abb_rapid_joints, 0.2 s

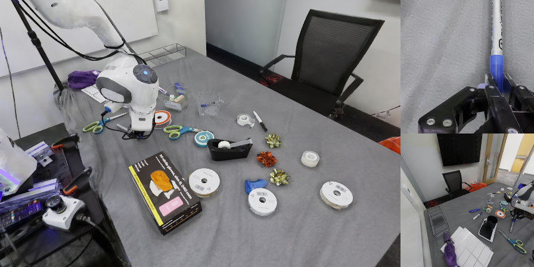R joints -20 28 8 -138 35 150 26, 412 -26 18, -13 39 -91, 95 30 0, 15. Camera 263 -722 612, 40 62 -67, 82 -58 -5
MoveAbsJ [-19.5,27.7,8.3,-138.4,34.6,149.9,26.2], vmax, fine, tool0;
g_MoveTo 15.3;

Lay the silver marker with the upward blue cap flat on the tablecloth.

MoveAbsJ [-19.5,27.3,8.3,-138.7,34.6,149.8,26.3], vmax, fine, tool0;
g_MoveTo 0.3;
